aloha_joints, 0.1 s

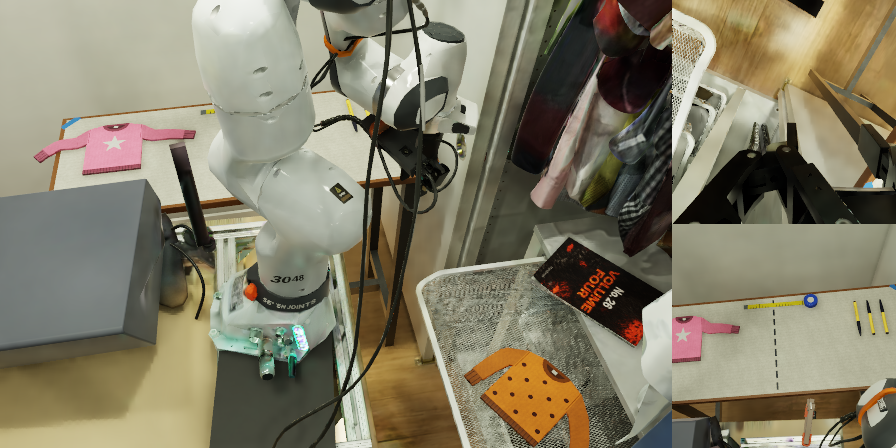R joints 47 -10 0 -167 5 157 10, 256 -229 92, 2 3 -100, 84 54 3, 50. Camera -564 -47 932, 65 -2 -76, -3 -100 0
[0.825, -0.174, 0.001, -2.911, 0.087, 2.747, 0.182, 0.56]

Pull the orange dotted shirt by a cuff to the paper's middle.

[0.718, -0.076, -0.018, -2.878, 0.161, 2.813, -0.007, 0.57]
